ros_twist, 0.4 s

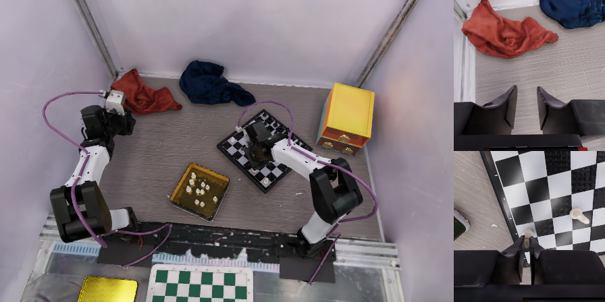R 279 -114 53, 31 21 -93, 56 -83 0, 9. L 372 362 166, 90 -13 -41, -15 -99 0, 32. Camera -195 -34 991, 49 3 -87, 8 -100 1

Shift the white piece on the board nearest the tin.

right_twist: {linear: {x: 0.000, y: 0.000, z: -0.004}, angular: {x: -0.02, y: 0.02, z: -0.01}}
right_gripper: {position: 0.000}
left_twist: {linear: {x: 0.000, y: 0.000, z: 0.000}, angular: {x: 0.00, y: 0.00, z: 0.00}}
left_gripper: {position: 0.032}
